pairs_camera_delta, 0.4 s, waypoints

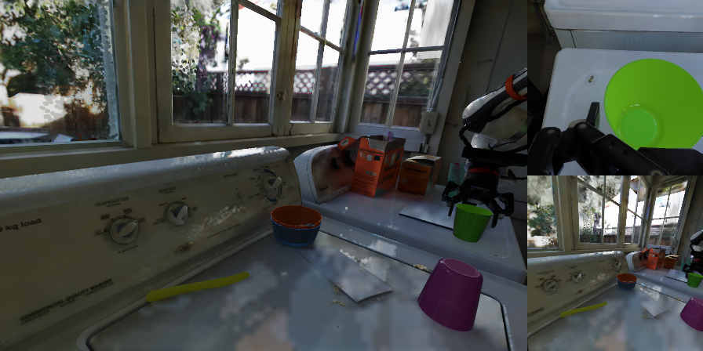R 549 120 677, -49 80 -35, -78 -22 59, 84. Camera 306, 7 -96 -26

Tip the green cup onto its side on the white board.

position x=+0 y=+0 z=+0 rotation rx=-0.2 ry=+0.1 rz=-0.3 grip=-40
